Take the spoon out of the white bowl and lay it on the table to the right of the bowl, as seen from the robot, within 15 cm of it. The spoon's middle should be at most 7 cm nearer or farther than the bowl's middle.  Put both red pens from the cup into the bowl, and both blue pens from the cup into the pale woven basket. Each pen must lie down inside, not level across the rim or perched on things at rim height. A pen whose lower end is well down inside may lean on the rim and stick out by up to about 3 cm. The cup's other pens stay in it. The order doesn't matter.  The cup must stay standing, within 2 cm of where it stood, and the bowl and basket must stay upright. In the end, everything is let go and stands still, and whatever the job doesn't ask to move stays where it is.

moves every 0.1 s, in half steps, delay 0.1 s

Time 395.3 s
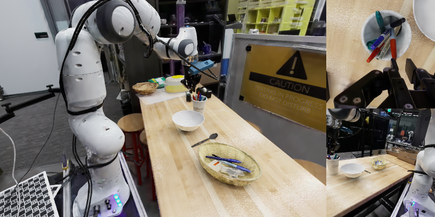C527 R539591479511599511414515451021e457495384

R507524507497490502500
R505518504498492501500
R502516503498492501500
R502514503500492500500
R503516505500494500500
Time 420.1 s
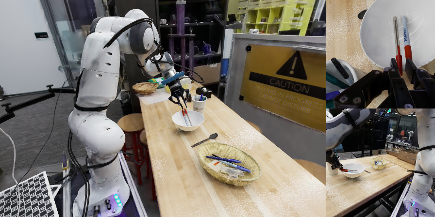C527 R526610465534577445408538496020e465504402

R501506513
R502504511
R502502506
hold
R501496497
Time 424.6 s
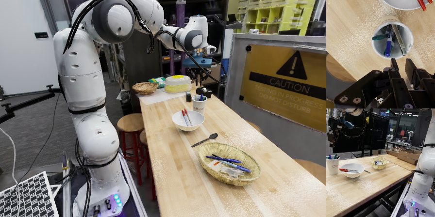C527 R547580476509598519408501539020e457494381

R516508511507498500500
R518508510506498498500
R517508508
R510506505
R503502505
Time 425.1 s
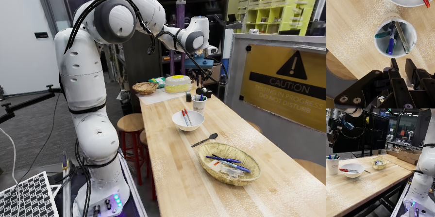C527 R549581477509597521408500538020e458494381

R500498504
R499496503
R499496503
R499496503
hold
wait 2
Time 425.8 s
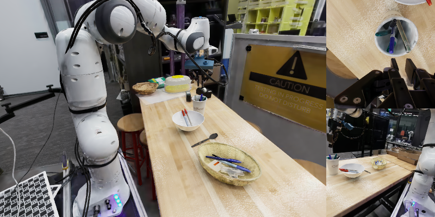C527 R549581477509597522407500538020e459495381

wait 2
R504520500500506504500
R510540501501512509500
R517560504503520512500
R522574508504526514500
R519570511503522512500
R514562515503516508500
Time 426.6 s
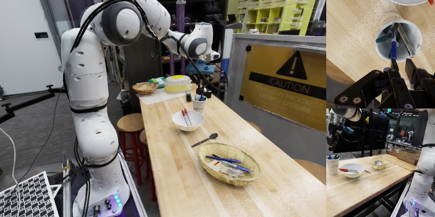C527 R551588477505597523410495544020e462496383

R510546515502510503500
R507534515501508502500
R503522512500508500500
R500518512500506500500
R500512512
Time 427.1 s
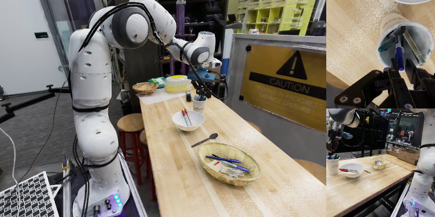C527 R553597479503597523412492547020e466498386

R499512510
R501508509
R500506507
R500504507
R500502507
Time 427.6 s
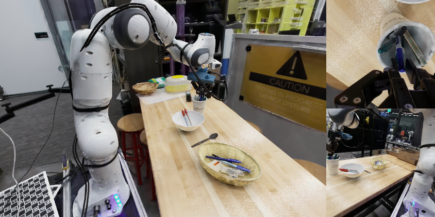C527 R553598479503597523412492547020e467499386

R500502507
R500502507
R499504506501504497480
R499504503499504498480
R502504499499502498482
R501502494499502498489
